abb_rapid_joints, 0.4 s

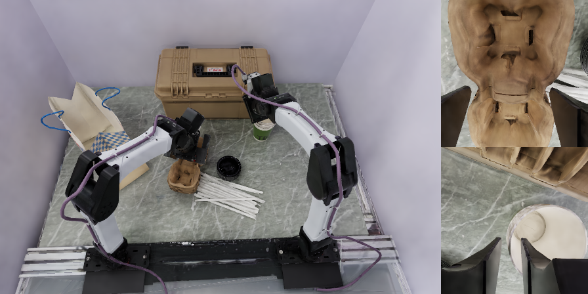R joints 20 106 88 -32 6 -5, 453 -165 151, 64 12 -76, 33 -94 13, 23. L joints -37 103 78 -44 -9 -21, 314 81 97, 38 -10 -92, -25 -97 0, 88. Camera -163 -3 953, 52 -3 -86, -4 -100 1
T_ROB_R: MoveAbsJ [19.5,106.5,88.0,-31.8,6.0,-4.9], vmax, fine, tool0;
T_ROB_R: g_MoveTo 23.5;
T_ROB_L: MoveAbsJ [-37.3,102.6,78.3,-44.4,-9.1,-21.1], vmax, fine, tool0;
T_ROB_L: g_MoveTo 88.2;

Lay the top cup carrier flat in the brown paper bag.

T_ROB_R: g_MoveTo 1.7;
T_ROB_L: g_MoveTo 68.9;
